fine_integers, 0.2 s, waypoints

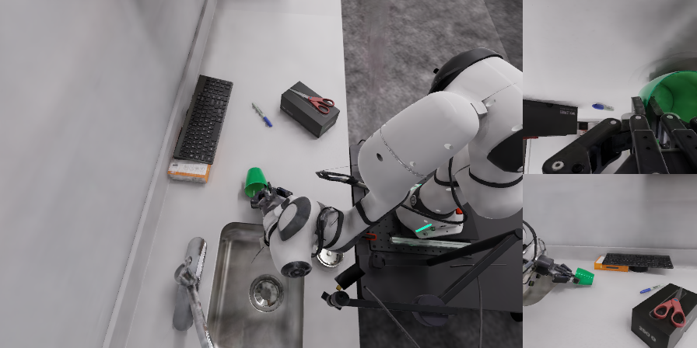R 530 -4 200, 21 -81 -54, 96 26 -1, 5. Camera 529 369 1030, 3 -45 -89, -100 -7 0
53048,-364,19967,13556,17868,-7563,496

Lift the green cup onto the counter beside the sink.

54031,-1106,19634,13356,17091,-7708,31
